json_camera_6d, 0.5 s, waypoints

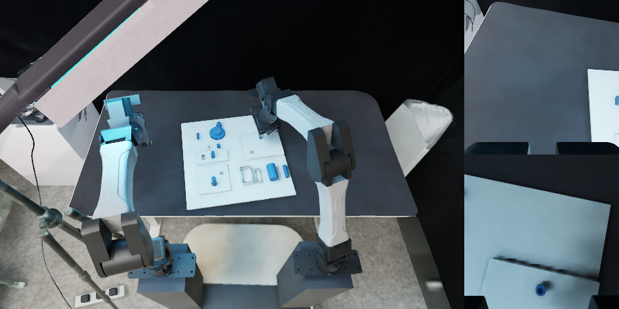R 120 -75 1056, -15 16 98, 94 -30 19, 28. L -285 -37 887, -16 -19 97, 97 -19 12, 0. Camera 917, 0 -55 -84
{"right": {"position": [0.120, -0.075, 1.056], "rotation": [-0.319, -0.942, 0.099, 0.935, -0.296, 0.195], "gripper": 0.028}, "left": {"position": [-0.285, -0.037, 0.887], "rotation": [-0.163, -0.962, -0.220, 0.974, -0.193, 0.121], "gripper": 0.000}}

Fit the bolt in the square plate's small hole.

{"right": {"position": [0.112, -0.069, 1.095], "rotation": [-0.321, -0.941, 0.111, 0.935, -0.296, 0.198], "gripper": 0.028}, "left": {"position": [-0.285, -0.037, 0.887], "rotation": [-0.163, -0.962, -0.219, 0.974, -0.193, 0.121], "gripper": 0.000}}
